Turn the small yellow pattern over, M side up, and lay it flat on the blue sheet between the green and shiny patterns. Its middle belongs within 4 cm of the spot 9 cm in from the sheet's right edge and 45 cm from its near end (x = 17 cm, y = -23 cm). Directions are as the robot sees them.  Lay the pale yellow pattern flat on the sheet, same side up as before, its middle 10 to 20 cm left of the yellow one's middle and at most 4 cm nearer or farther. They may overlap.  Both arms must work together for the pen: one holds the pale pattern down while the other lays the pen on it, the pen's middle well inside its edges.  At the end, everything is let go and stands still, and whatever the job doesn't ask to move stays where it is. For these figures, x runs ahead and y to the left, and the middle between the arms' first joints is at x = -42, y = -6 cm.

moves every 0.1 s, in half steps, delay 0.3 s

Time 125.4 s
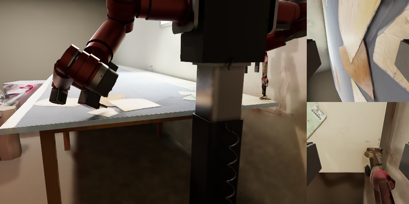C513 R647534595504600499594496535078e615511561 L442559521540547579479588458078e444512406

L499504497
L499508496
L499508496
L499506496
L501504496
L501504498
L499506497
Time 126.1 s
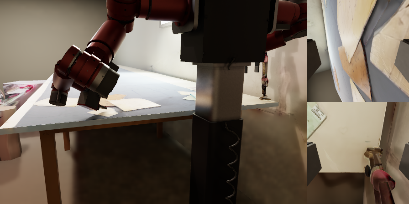C513 R647534595504600499594496535078e615511561 L442560520540547579479588458078e445512406

L499504497
L501504498
L501504498
L501504498
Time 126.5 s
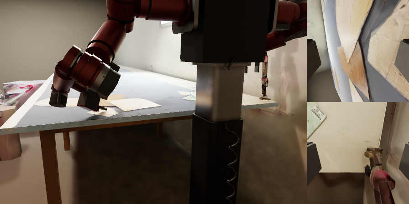C513 R647534595504600499594496535078e615511561 L442561519540547579479588458078e446512406

L499504497e511510504
L499504497e513510504
hold
L500504500
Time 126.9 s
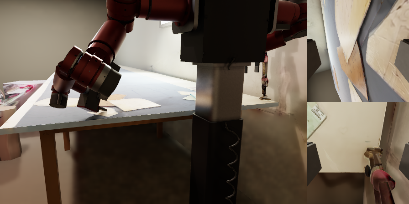C513 R647534595504600499594496535078e615511561 L442562518540547579478588458078e447513406

L500504500
L500504500
hold
hold
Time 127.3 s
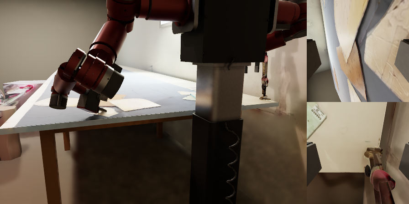C513 R647534595504600499594496535078e615511561 L442563518540547579479588458078e448514406

hold
hold
L500504500
L500504500
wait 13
L502502494
L504502489
L504504480
L506504475
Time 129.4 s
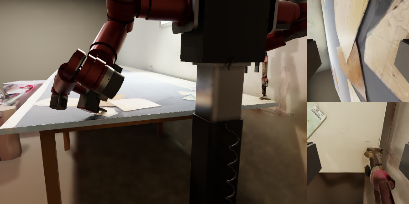C513 R647534595504600499594496535078e615511561 L442563518540546579479589459077e449514406

L507504473
L507504473
L506502475
L506504475
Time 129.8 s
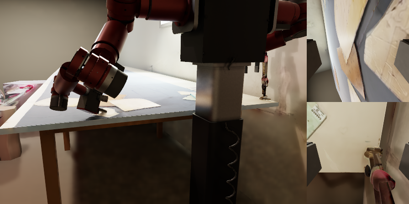C513 R647534595504600499594496535078e615511561 L443563514540546579479589459077e451513404

L507504473
L507504473
L500500500
L500500500
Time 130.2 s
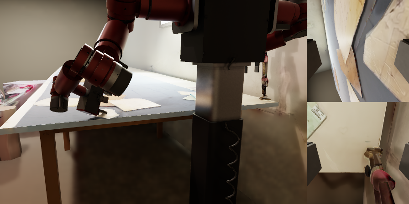C513 R647534595504600499594496535078e615511561 L444563510540546579479589459077e454511402

L501500503
L498502506
hold
hold
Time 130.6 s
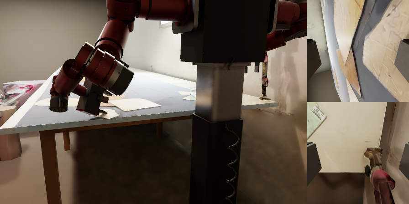C513 R647534595504600499594496535078e615511561 L445563509540547579479588458078e455510401

hold
L500502500502502501500
L500504500
L502504494
L504502489
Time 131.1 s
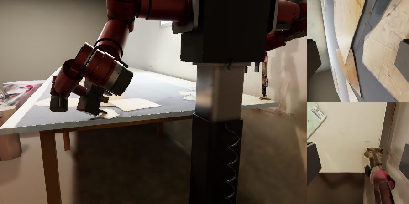C513 R647534595504600499594496535078e615511561 L445563509540546579479589459078e455511401

L504502480
L506502477
L506504475
L506504477
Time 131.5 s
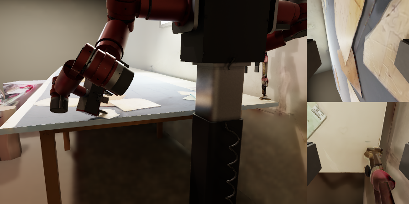C513 R647534595504600499594496535078e615511561 L445563507540546579478589460077e456510400

L503502484
L503502486e520502498
L506502483e522502497
L503502484
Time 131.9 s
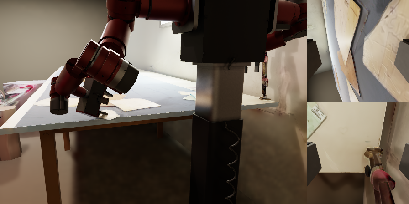C513 R647534595504600499594496535078e615511561 L446563503540546579478589460077e460509399

L501502490
L503502492
L504502489
L503502491
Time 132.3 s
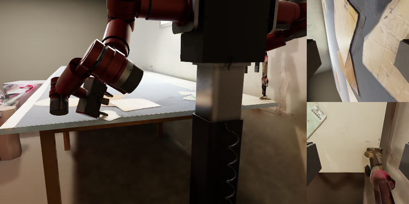C513 R647534595504600499594496535078e615511561 L447563500540546579478589460077e462508398

L499492496503500499500
L499482496506500496500
L499476496508498496500
L497474497508498496500e514504503
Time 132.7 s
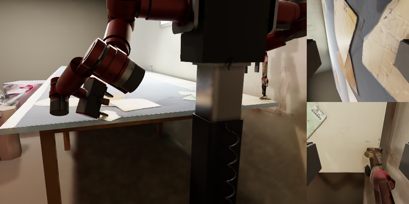C513 R647534595504600499594496535078e615511561 L447562499541545579479589460078e464508397

L499486497
hold
hold
hold
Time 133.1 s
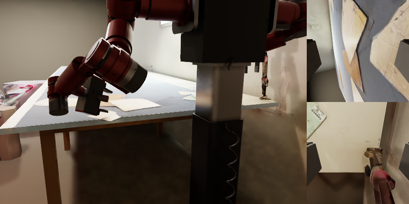C513 R647534595504600499594496535078e615511561 L447558498541540582481592464078e466508397

L502502473e509490492
L509504415e533466475
L512500375e551448466
L509496398e540456475
L502498456e518480489
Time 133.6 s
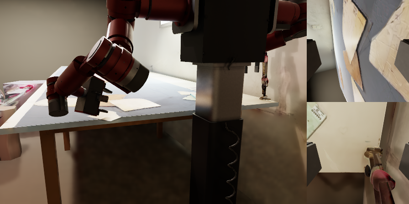C513 R647534595504600499594496535078e615511561 L448558490542539582481592465078e468505395

L499502491
hold
hold
hold
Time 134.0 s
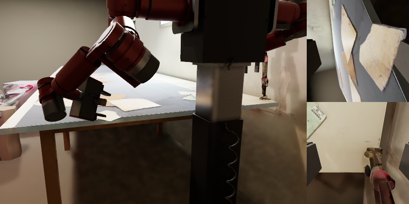C513 R647534595504600499594496535078e615511561 L449557477541540582482592464078e474499392

L499510497506500496500
L498520493513500492500
L498524493518500491500
L497516497510500495500
L497516497510498495500
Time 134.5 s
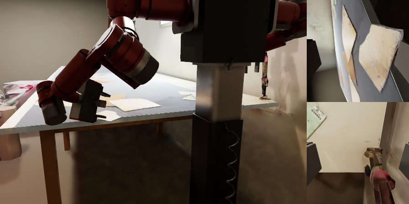C513 R647534595504600499594496535078e615511561 L449559476542535584484594469078e473502393

L498522493517500493500
L496524494516500490500
L496516499511500493500
L499516504509500497500
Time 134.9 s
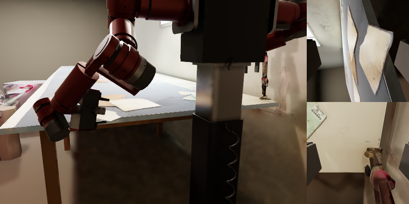C513 R647534595504600499594496535078e615511561 L449564474544523587489597480078e470507397

L503518505510500495500
L502514507508500494500
L504508512
L506504515
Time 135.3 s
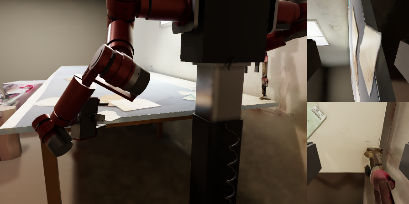C513 R647534595504600499594496535078e615511561 L449567474545515588493599487078e467512400

L506502513
L507502511503500499500
L507502511
L505502510
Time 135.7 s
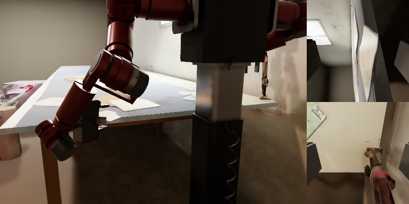C513 R647534595504600499594496535078e615511561 L450569477545512589495599490078e466515403

L503502505
L503502505
L504502508
L504500508
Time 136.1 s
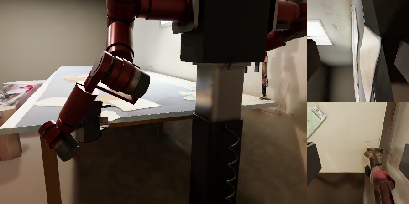C513 R647534595504600499594496535078e615511561 L451569478545510589495599491078e466516403

L504500508
L504500506
L503500505
L503502505
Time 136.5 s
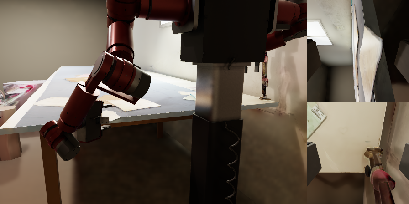C513 R647534595504600499594496535078e615511561 L451569480545510589495599491078e467516404

L503502505
L503500503
L503500503
L503500505
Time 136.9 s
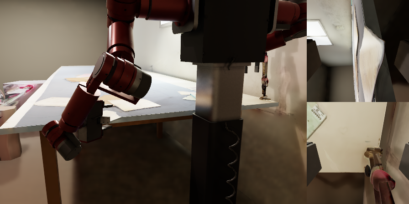C513 R647534595504600499594496535078e615511561 L452569481545510589495599491078e467516404

L501500504
L501500503
L503500503
L503502505
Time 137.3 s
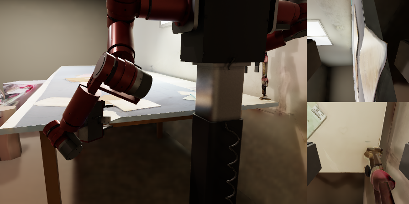C513 R647534595504600499594496535078e615511561 L452569482545510589495599491078e468516404

L503502505
hold
hold
hold
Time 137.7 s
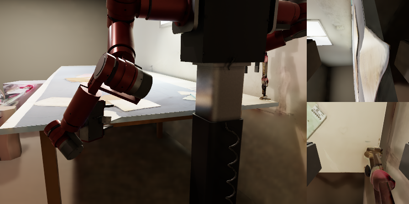C513 R647534595504600499594496535078e615511561 L453570483545510589495599491078e468517404

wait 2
L500500500500500500460
L500500500500500500460
L500500500500500500460
L500500500500500500460
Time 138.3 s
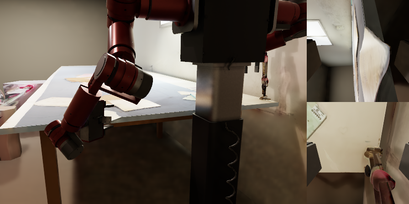C513 R647534595504600499594496535078e615511561 L453570483545510589495599491061e468517404

L500500500500500500472
L500500500500500500492
hold
hold
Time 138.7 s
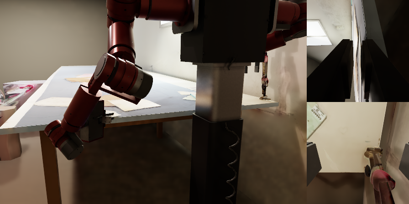C513 R647534595504600499594496535078e615511561 L453570483545510589495599491001e468517404

hold
L500488500
L500476500
L501472498
L501478498
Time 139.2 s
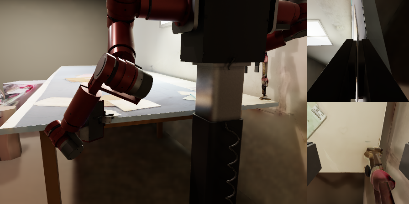C513 R647534595504600499594496535078e615511561 L453569483545510589495599491001e469516404

L501478498
L500474500
L500474500
L501478498
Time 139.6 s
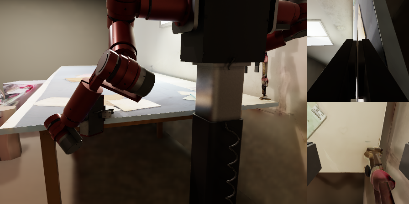C513 R647534595504600499594496535078e615511561 L453563483545510589495599491001e470514402

L501478498
L500474500
L501472498
L501478498
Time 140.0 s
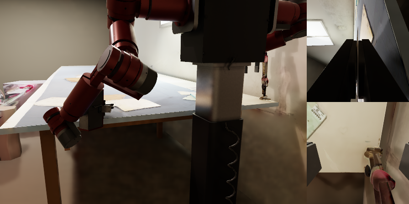C513 R647534595504600499594496535078e615511561 L453558483545510589495599491001e472512400

L500490500
L498498499
hold
hold
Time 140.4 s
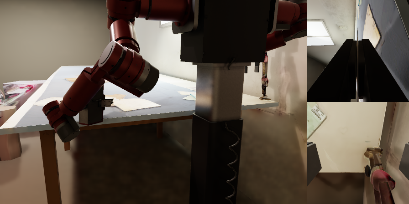C513 R647534595504600499594496535078e615511561 L453553483545510589495599491001e473510398

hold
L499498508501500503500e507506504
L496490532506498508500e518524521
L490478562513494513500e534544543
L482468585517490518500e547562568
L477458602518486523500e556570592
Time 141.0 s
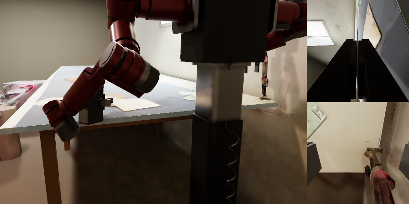C513 R647534595504600499594496535078e615511561 L453553486544510589493599492001e476513402

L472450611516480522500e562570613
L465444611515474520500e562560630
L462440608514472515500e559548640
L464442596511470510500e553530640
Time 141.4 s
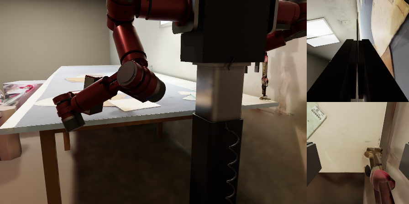C513 R647534595504600499594496535078e615511561 L448545506534507594477597501001e486525419

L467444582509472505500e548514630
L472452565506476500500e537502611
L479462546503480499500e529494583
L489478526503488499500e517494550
